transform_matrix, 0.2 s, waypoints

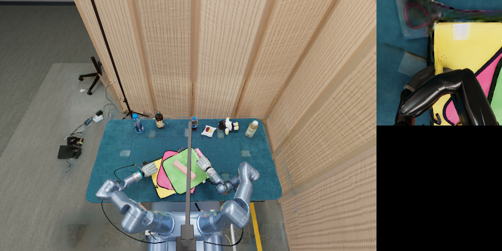R 398 -142 69, -1 0 -100, 74 67 0, 71, tips -33 88 121, -44 147 135, -48 85 91, -60 85 75, -70 83 58. L 383 260 14, 1 0 -100, 42 -91 0, 8, tips 26 98 107, 50 109 129, 49 82 88, 57 80 67, 73 82 57. Camera -132 4 1418, 55 -2 -83, -1 -100 1
right matrix: -0.667 0.745 -0.005 0.398 0.745 0.667 0.002 -0.142 0.005 -0.002 -1.000 0.069; gripper: 0.071; thumb: -0.033 0.088 0.121; index: -0.044 0.147 0.135; middle: -0.048 0.085 0.091; ring: -0.060 0.085 0.075; little: -0.070 0.083 0.058
left matrix: 0.910 0.416 0.010 0.383 0.416 -0.910 0.004 0.260 0.010 0.000 -1.000 0.014; gripper: 0.008; thumb: 0.026 0.098 0.107; index: 0.050 0.109 0.129; middle: 0.049 0.082 0.088; ring: 0.057 0.080 0.067; little: 0.073 0.082 0.057

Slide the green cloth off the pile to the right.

right matrix: -0.667 0.745 -0.006 0.398 0.745 0.667 0.004 -0.142 0.007 -0.002 -1.000 0.069; gripper: 0.079; thumb: -0.033 0.089 0.120; index: -0.044 0.146 0.135
left matrix: 0.858 0.513 0.003 0.376 0.513 -0.858 -0.003 0.275 0.001 0.004 -1.000 0.014; gripper: 0.000
